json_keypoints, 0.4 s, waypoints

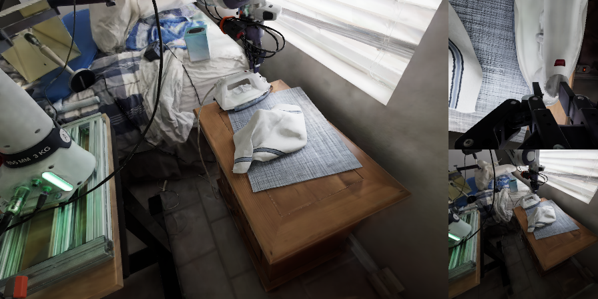R 650 197 104, 1 -1 -100, 0 100 -1, 26. Camera 297 -491 531, 17 64 -75, 92 -38 -12
{"arm": {"points": [649.4, 199.0, 223.9, 650.1, 174.2, 104.2, 650.2, 220.2, 103.6]}}

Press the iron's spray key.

{"arm": {"points": [648.5, 210.9, 243.3, 648.0, 186.3, 123.6, 647.4, 232.5, 123.0]}}
